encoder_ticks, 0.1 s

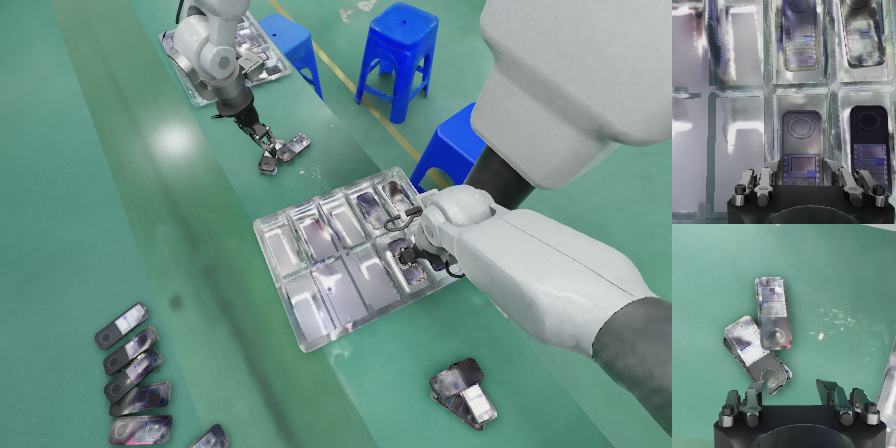R joints 56 55 -148 89 -48 41 4, 380 -394 106, -19 -4 -98, -24 97 0, 54. L joints 156 68 -75 -115 -68 41 -8, 235 21 54, -3 -21 -98, -99 13 0, 46. Camera 522 177 755, -25 -40 -88, -85 52 0
2688,2675,362,3065,1501,2510,2090,54,3824,2818,1199,744,1271,2519,1959,46

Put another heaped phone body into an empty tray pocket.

2661,2685,357,3034,1429,2501,2145,53,3827,2855,1214,759,1226,2499,1924,35
